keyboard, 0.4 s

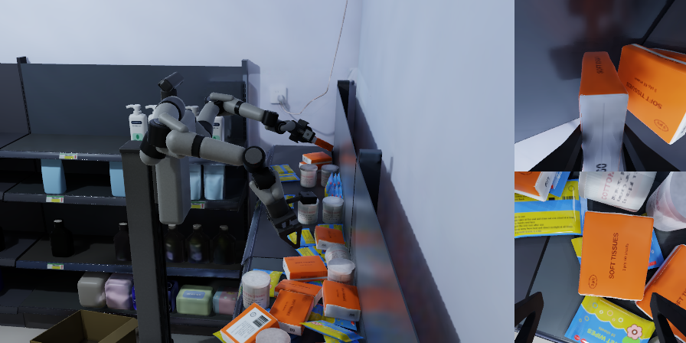R 96 663 1268, 38 92 9, 25 -1 -97, 89. L 245 635 2167, 73 55 40, -49 83 -26, 29. Camera 788, 0 34 94, 100 0 0

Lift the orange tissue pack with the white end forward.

R> d1 f20 s14 e3 j1 L> d1 f18 w4 q1 x29
